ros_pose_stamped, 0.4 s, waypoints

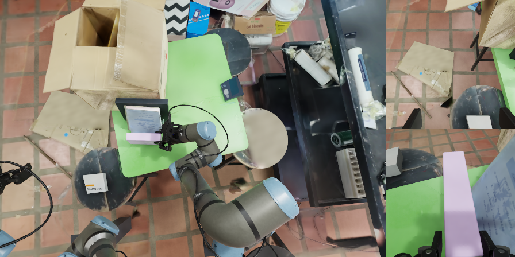R 489 -52 137, 10 72 -68, 99 -16 -3, 46. L 376 378 461, 47 1 -88, 3 -100 0, 87. Camera 286 -150 1270, 20 -7 -98, -10 -99 5
right_pose: {position: {x: 0.4889, y: -0.0519, z: 0.1373}, orientation: {x: -0.703, y: -0.590, z: -0.294, w: 0.267}}
right_gripper: {position: 0.0456}
left_pose: {position: {x: 0.3760, y: 0.3782, z: 0.4613}, orientation: {x: -0.970, y: -0.012, z: -0.244, w: 0.003}}
left_gripper: {position: 0.0873}

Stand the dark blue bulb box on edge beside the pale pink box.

right_pose: {position: {x: 0.4865, y: -0.0720, z: 0.1625}, orientation: {x: -0.703, y: -0.590, z: -0.294, w: 0.267}}
right_gripper: {position: 0.0459}
left_gripper: {position: 0.0874}
